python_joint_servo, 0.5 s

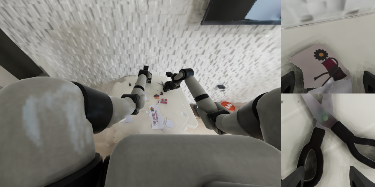R joints -19 19 -12 -100 31 80 4, 596 -168 23, 43 13 -89, 29 -96 0, 49. L joints -26 -22 1 -59 -13 46 2, 723 28 18, 69 -9 -72, -17 -98 -4, 75. Torso joints 408. Base. Camera 64 63 517, 69 0 -72, 1 -100 0
right.servo_j([-0.338, 0.330, -0.202, -1.753, 0.540, 1.404, 0.073])
right.gripper.move(0.049)
left.servo_j([-0.462, -0.392, 0.024, -1.022, -0.221, 0.802, 0.030])
left.gripper.move(0.075)
torso.move(0.408)
base.move(0.000, 0.000, 0.000)

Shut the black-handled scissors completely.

right.servo_j([-0.676, 0.457, -0.550, -1.415, 0.387, 1.111, -0.463])
right.gripper.move(0.052)
left.servo_j([-0.402, -0.366, -0.052, -1.232, -0.185, 0.941, 0.030])
left.gripper.move(0.090)
